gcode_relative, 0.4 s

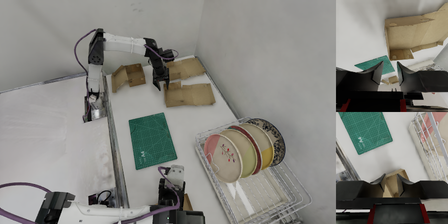R 287 -315 158, 30 61 -73, 90 -43 1, 35. L 417 226 122, 19 -8 -98, 94 -27 20, 44. Camera 253 -375 825, 16 51 -84, 95 -30 0

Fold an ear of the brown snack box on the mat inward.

T1 G91 G1 X0.0 Y0.0 Z0.0 A0.0 B0.0 C0.0 S36.0
T2 G91 G1 X-0.4 Y0.0 Z-0.4 A0.2 B0.1 C0.0 S44.8
